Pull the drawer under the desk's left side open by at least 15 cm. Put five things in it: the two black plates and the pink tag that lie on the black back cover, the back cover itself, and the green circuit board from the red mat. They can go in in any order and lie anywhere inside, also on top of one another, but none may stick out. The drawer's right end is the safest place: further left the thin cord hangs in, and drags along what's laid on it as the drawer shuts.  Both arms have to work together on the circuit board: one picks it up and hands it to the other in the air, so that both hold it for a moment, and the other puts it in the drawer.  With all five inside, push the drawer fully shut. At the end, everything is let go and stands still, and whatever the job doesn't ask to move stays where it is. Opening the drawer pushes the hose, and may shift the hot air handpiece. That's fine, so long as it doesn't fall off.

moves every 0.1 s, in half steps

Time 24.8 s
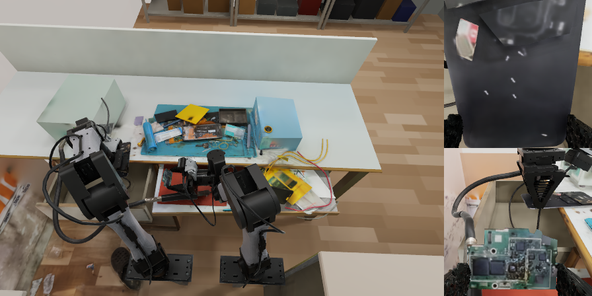C558 R455696341402518503504502600066 L404705352503600503600497507077

L502450414512512508490
L502452422515516511490
L504456434509518510490
L505460441501520510490
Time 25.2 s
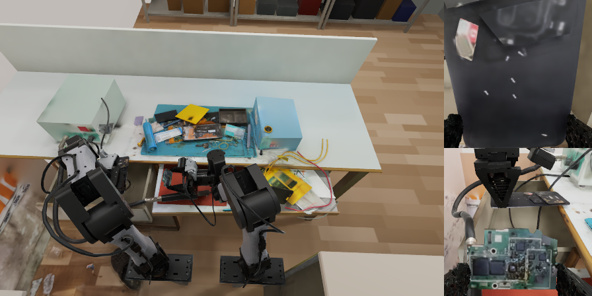C558 R455696341402518503504502600066 L406704336503600502600497504077

L502464452495518510490
L505468446490518507490
L506468459491514505490
L507466475497510506490
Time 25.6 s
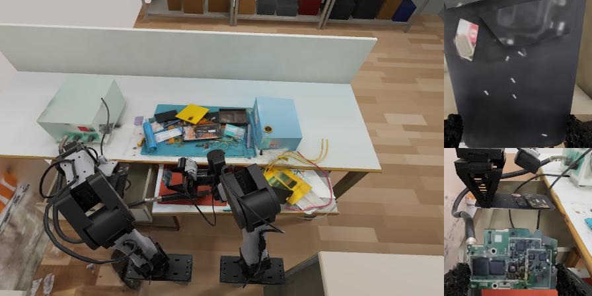C558 R455696341402518503504502600066 L405704329502600497600498499077

L506464489503508506490
L506464495503506506490
L506464497504506504490
L506466497504504504490
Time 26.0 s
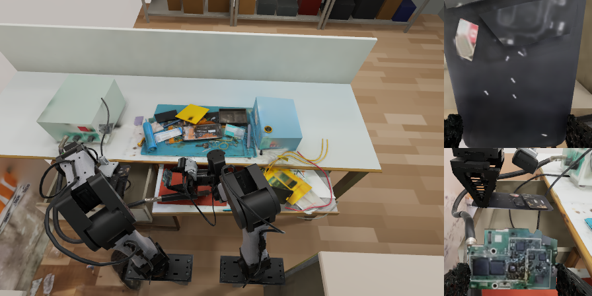C558 R455696341402518503504502600066 L406703328501600496600499497077

L504468502504504504490
L503478503
L498488504
L495494507
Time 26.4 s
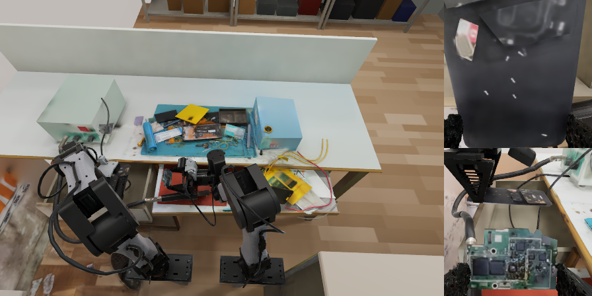C558 R455696341402518503504502600066 L407700327500600497600499496077

L494494508
L495496507
L497498506
L498500504
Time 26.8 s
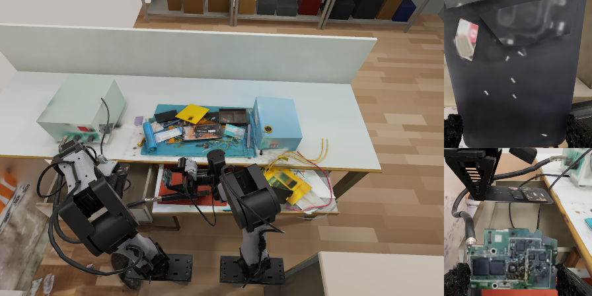C558 R455696341402518503504502600066 L406699328500600497600500496077

L498500504
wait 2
L500520503494500500490
L500538503489500500490
L501554510484500501490
L499570514483498499490
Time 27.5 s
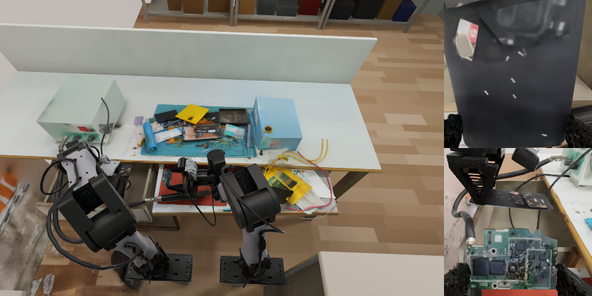C558 R455696341402518503504502600066 L407703329500600493600500494077

L502572526489496500490
L501568534496494501490
L507572540504492499490
L510580540513492496490
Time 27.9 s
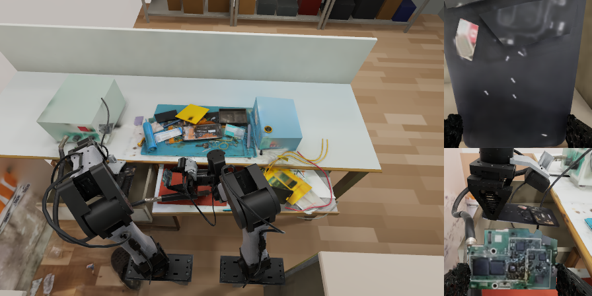C558 R455696341402518503504502600066 L407710334499600491600501493077

L516588532519492491490
L524594526522492485490
L526602528522494485490
L523606528522494485490
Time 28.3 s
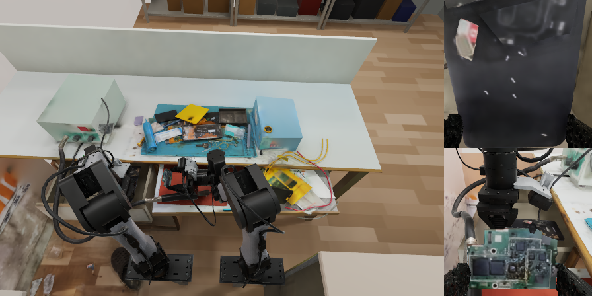C558 R455696341402518503504502600066 L409722337502600498600498493077

L519604521516494488490
L515598516513494491490
L511578512510494493490
L510564507509494495490
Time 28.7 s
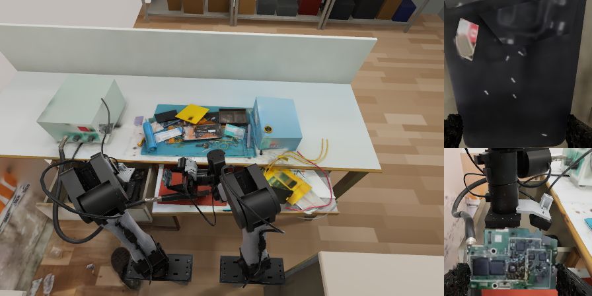C558 R455696341402518503504502600066 L410733339504600503600496493077

L510544502506494495490
L511534498503494494490
L514530492500494492490
L517530489500494492490
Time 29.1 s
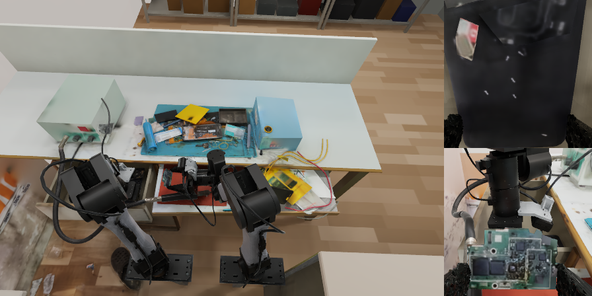C558 R455696341402518503504502600066 L409734340502600505600498493077

L517530489499494490490
L519530488499494490490
L517524489498496491490
L510512493500496494490
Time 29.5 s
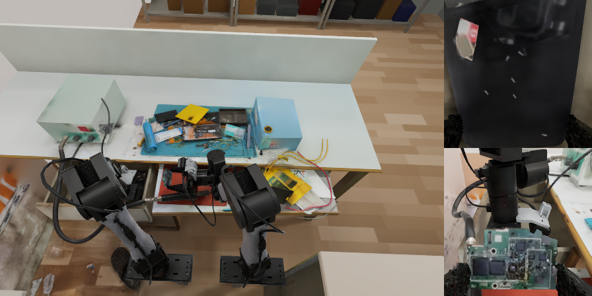C558 R455696341402518503504502600066 L412737339506600504600494495077

L503504500
hold
hold
hold
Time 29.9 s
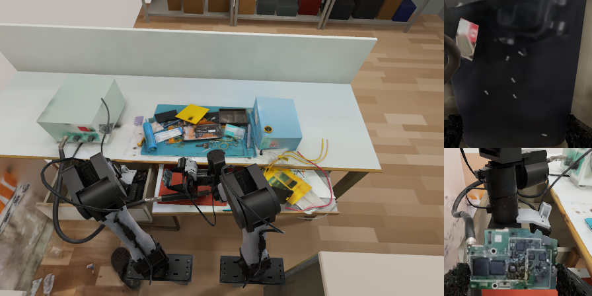C558 R455696341402518503504502600066 L412738339506600505600494496077

hold
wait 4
L500500497499500501514
L500500497499500501509
L500500497499500501506
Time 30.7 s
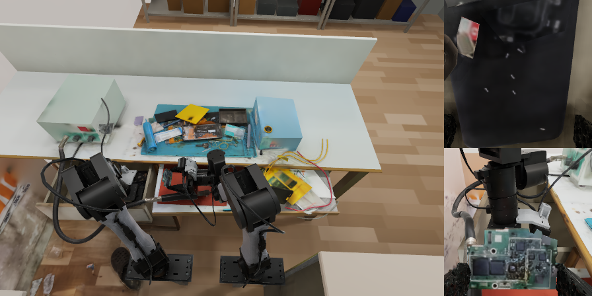C558 R455696341402518503504502600066 L412738339507600505600494496086

hold
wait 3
L497476497
L496452496
L496418493
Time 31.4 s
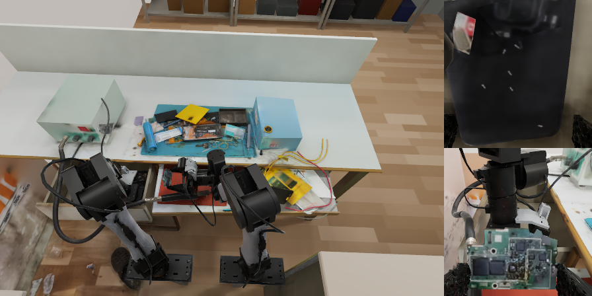C558 R455696341402518503504502600066 L413737338507600504600493496086

L492386494
L487358501503500503495
L487346501501500501495
L503336497499500496488
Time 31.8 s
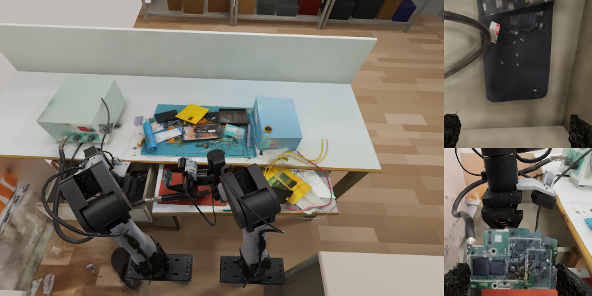C558 R455696341402518503504502600066 L410718340505600507600495496079

L520330489499502490490
L563338488504500472481
L602348487512498454485
L642370489514498441480
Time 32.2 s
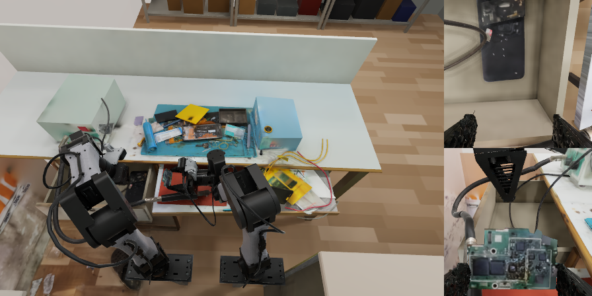C558 R455696341402518503504502600066 L415697341514598511599486497054

L662382492517496436487
L669406497515498440488
L664424498511496447494
L635448493506496456494
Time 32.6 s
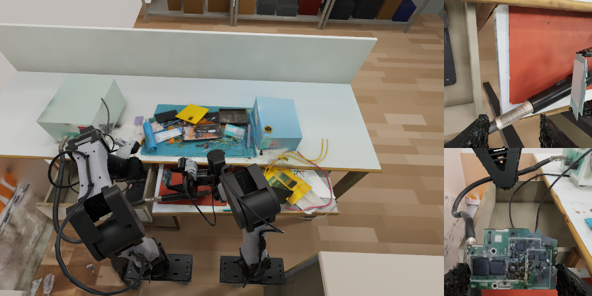C558 R455696341402518503504502600066 L437686341538591517593463495039

L611466487500496465500
L568472491501496475500
L543474493502496485500
L526474495505498490500
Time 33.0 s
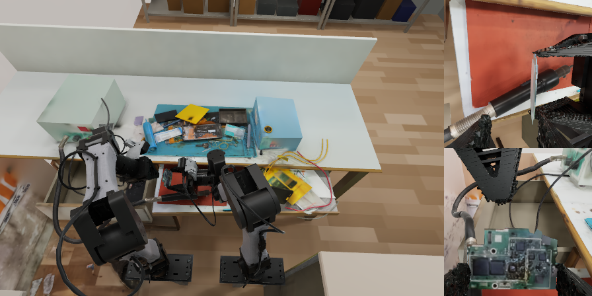C558 R455696341402518503504502600066 L446685340546587516589454498036

L521476494505500493500
L521478494505502493500
L521478494505502493500
L519482494503502494500
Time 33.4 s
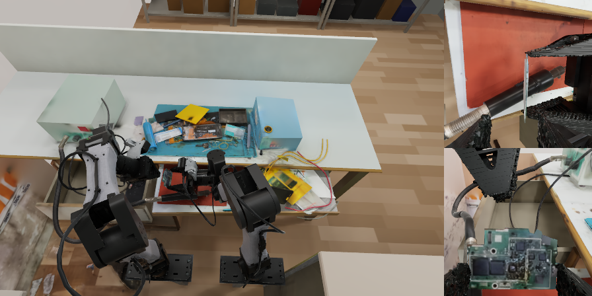C558 R455696341402518503504502600066 L447683340547586518588452497036

L512488495
L506496497
hold
hold
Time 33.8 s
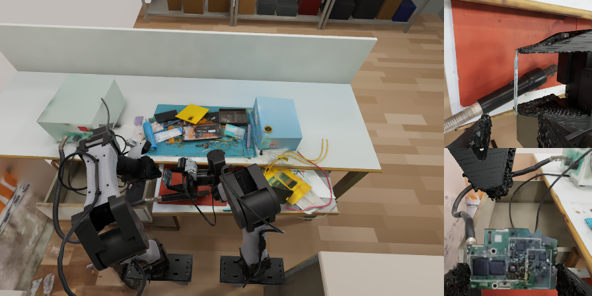C558 R455696341402518503504502600066 L448682339549585518587451497036

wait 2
L510518505
L522534509
L525544512501500501495
L518540522508498503495
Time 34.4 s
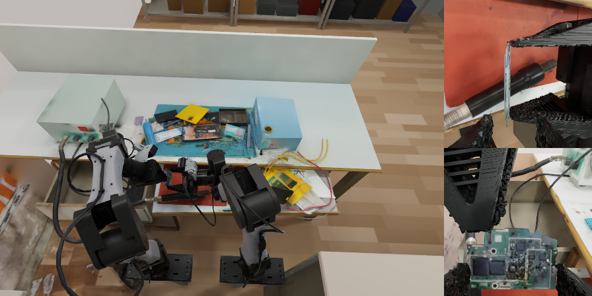C558 R455696341402518503504502600066 L453687338551585513586449498033

L507532529513496505488
L506528530513496505490
L500516530513498505495
L496508525513498505500
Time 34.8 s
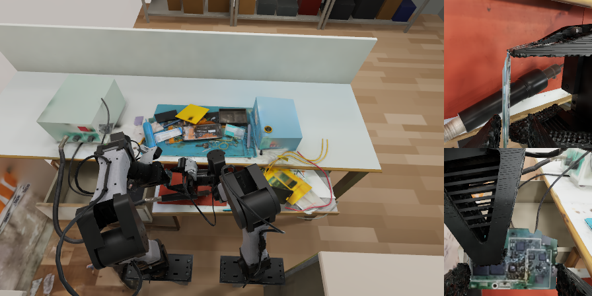C558 R455696341402518503504502600066 L455691339550585514586449498022

L493502522510498505500
L492502518508498503500
L494502517508498503478
L492502515508500503478
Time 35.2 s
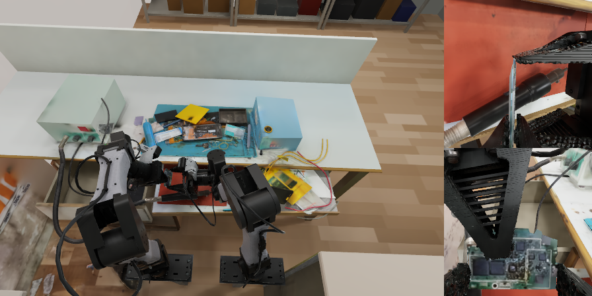C558 R456696342402518503504502600066 L455691340549586515587451498005

L498500513507500502493
L500498508
L500498508
L500498508
L500498508
L500498508
L500498508
L500498508
L501498507
L500498508
L500498506
L500498506
L500498506
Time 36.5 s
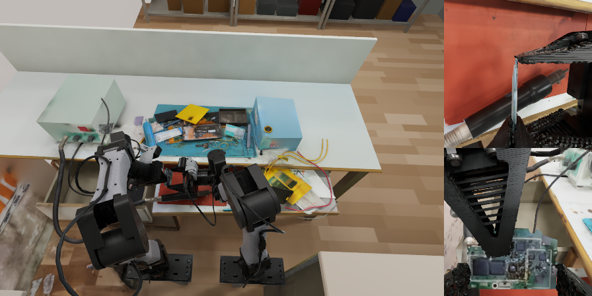C558 R456696342402518504504501600066 L454692340548586516587451497002

R500500500500500500521 L500498506
R500500500500500500521 L500498506
R500500497500500500516
L498502489
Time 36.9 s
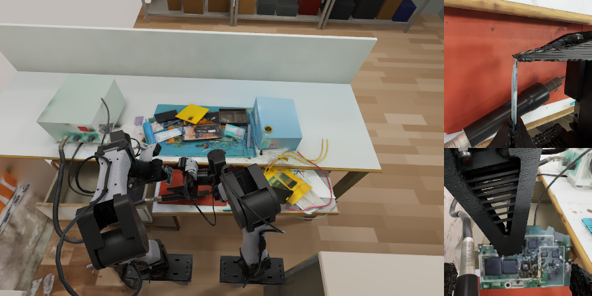C558 R456696342402518504505501600086 L455691343549585520587450497002

L499502487
L499504487
L499502487
R521496497 L464502487494502500498
R543492496 L430502489
R558488495 L382500490496502496498
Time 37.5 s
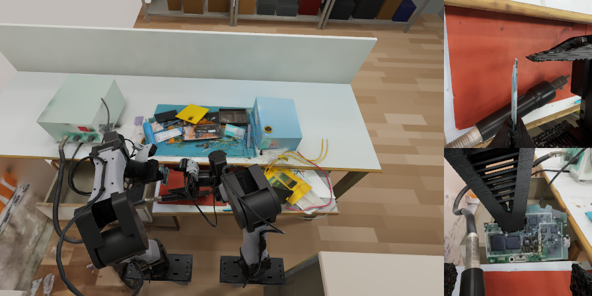C558 R458697341402519504505505600086 L448690343548585522587451497002

R567476498 L352502490493504493498
R545474499508496503500 L348510480492508488498
R524480494508494503500 L355516473491512484498
R512488492507494502500 L394554467491516481498
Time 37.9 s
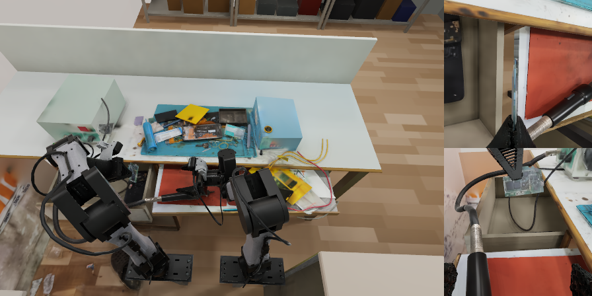C558 R464696341402519504505506600086 L420692345549584525586450500003

R509486498508496503500 L426590464489516480498
R508484500508496503500 L476624462487516477498
R508482500510498505500 L498638472489512480498
R508482503508498503500 L507646478492508483498
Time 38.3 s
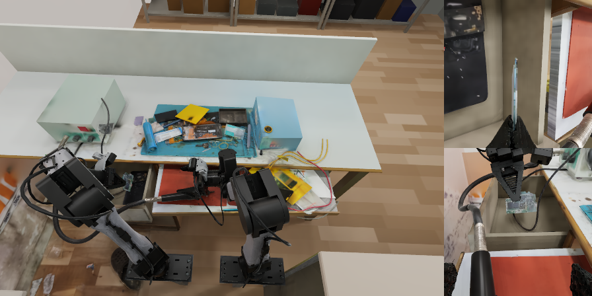C558 R465696340402518503504505600086 L414709343557580520582442497003

R506486503507500502500 L508652479494504484498
R503492503 L504634483496502487498
L503612486498500489498
L502580487499500490498
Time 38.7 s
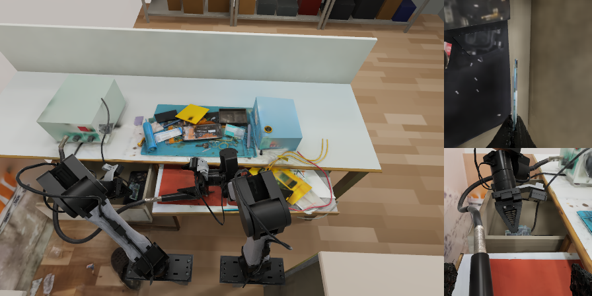C558 R465694340402518503504502600086 L414728342560578518580440496002

L506560486498500491498
L511540482496500490498
L514528479495500488498
L518522475493500487498
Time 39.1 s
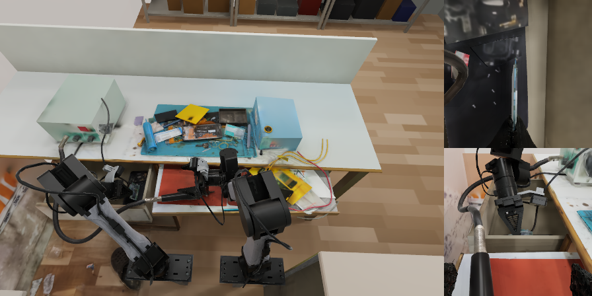C558 R465694340402518503504502600086 L413731344558579520581441494002

L519520474491500487498
L520520471489500485498
L520520471489498485498
L519516474491498487498
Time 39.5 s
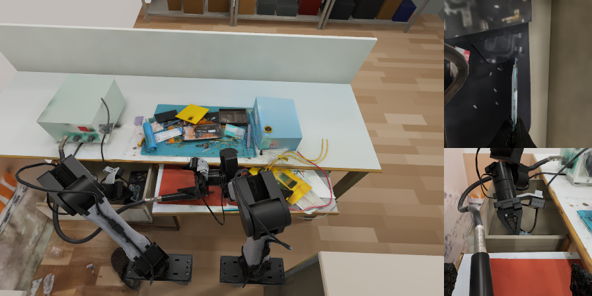C558 R465694340402518503504502600086 L413733343560577520579439495002

L516508479492500491498
L513506482492502494498
L509506486493502495498
L506506489493502498498
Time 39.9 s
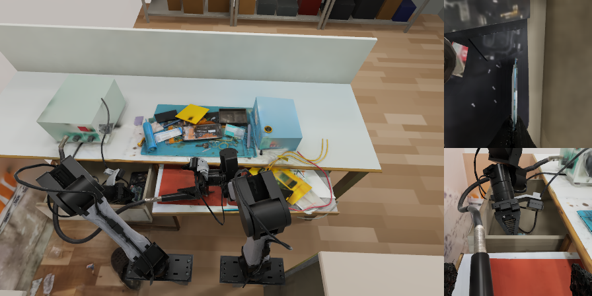C558 R465694341402518503504502600086 L415733341563575520577436497002

L502504490494502500498
L500504492
L499504493
L499504496
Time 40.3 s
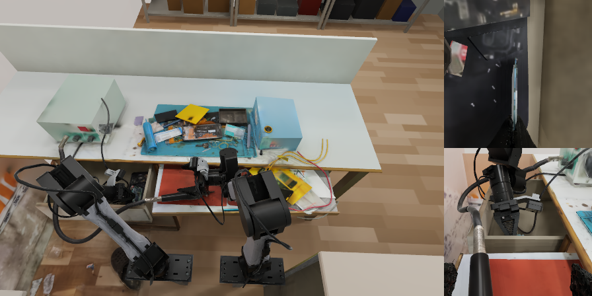C558 R465694341402518503504502600086 L415733341564575519576435497002

L499504496
L497504497
L497504497
hold
L497502500500502503520
L497502500500502503520
L498500504501500501515
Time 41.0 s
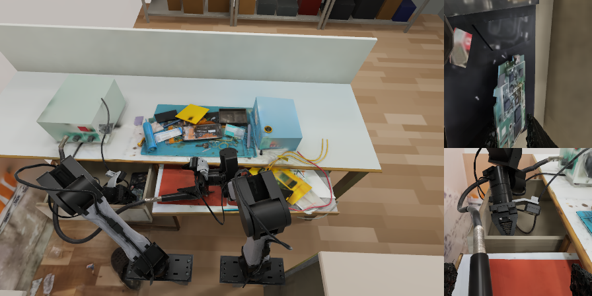C558 R465694341402518503504502600086 L415735339563576515577437498021

L500492511
L501490513507498499500
L500490511507498499500
L487476512507498499500
L477464513507498499500
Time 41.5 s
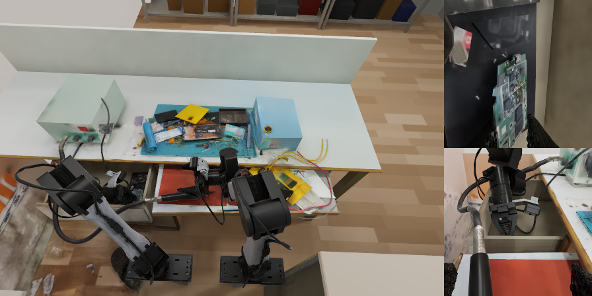C558 R465694341402518503504502600086 L415735339563576515577437497022

L466430513505498506500
L459398508505496512500
L459360500505496523491
L456330494506498536491
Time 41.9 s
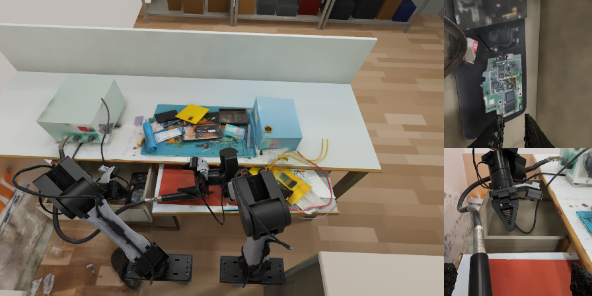C558 R465694341402518503504502600086 L410724340558580518581442496016

L438342468515494549491
L425368439525488556495
L413418406533484557500
L404456396541486560500
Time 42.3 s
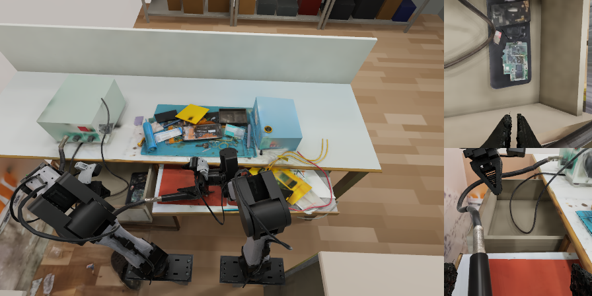C558 R465694341402518503504502600086 L400704330535588533593464497008

L392484406550492566500
L382490419557496570500
L387516454556500560493
L394536486550504552493
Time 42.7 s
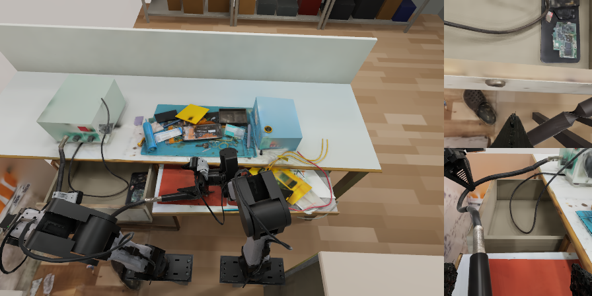C558 R465694341402518503504502600086 L387708313511584554599486501000

L415544511541508538500
L434548520532508525500
L450522519523506522500
L460500513518502519500
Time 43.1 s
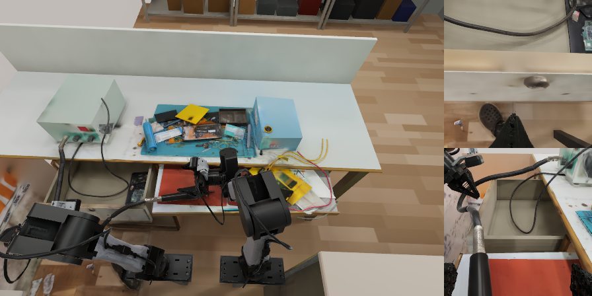C558 R465694341402518503504502600086 L381716314507578563600494496000

L470488512512502516500
L477488508509500510500
L481490506508498509500
L481490506507498507500
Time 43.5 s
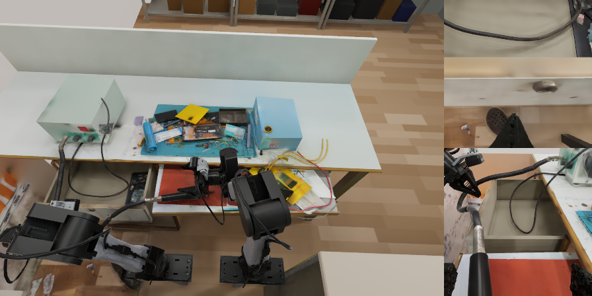C558 R465694341402518503504502600086 L379716315505576565600498495000

L484492504505498506500
L489494502
L493496501
L496496501
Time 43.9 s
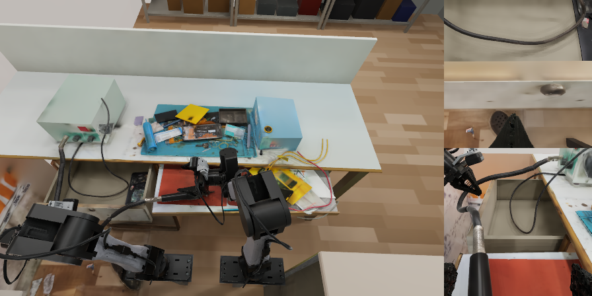C558 R465694341402518503504502600086 L378715316503575566600500496000

L497498500
hold
L498498518
L500498538
L502498561
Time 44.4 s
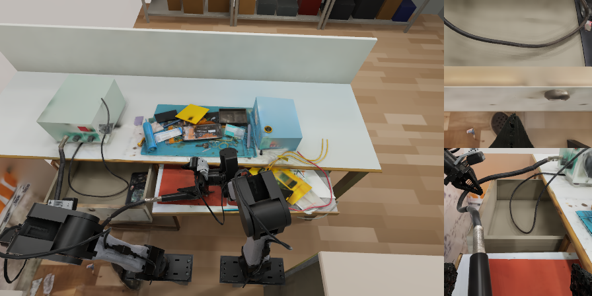C558 R465694341402518503504502600086 L377715318502575567600500496000

L504498578
L503500598
L505500618
L504500637
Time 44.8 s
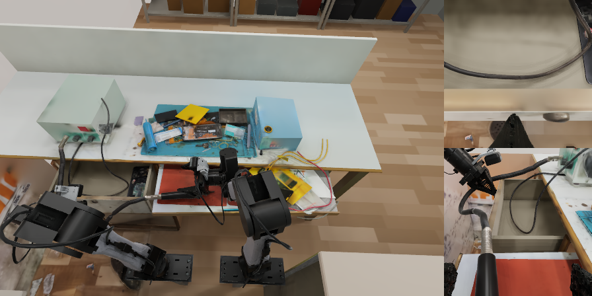C558 R465694341402518503504502600086 L378715330503576565600500496000

L504498646
L504498646
L501496643
L496494623
